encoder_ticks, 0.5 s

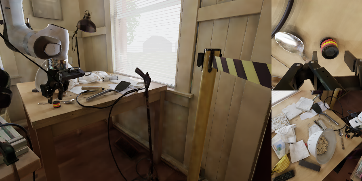R joints -85 25 59 -167 -46 166 -83, 290 13 39, -5 26 -97, -98 -22 0, 55. Camera -25 -707 283, 78 56 -28, 58 -81 0
1077,2334,2715,153,1521,3941,1100,55

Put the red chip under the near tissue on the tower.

1079,2325,2715,150,1521,3944,1101,54
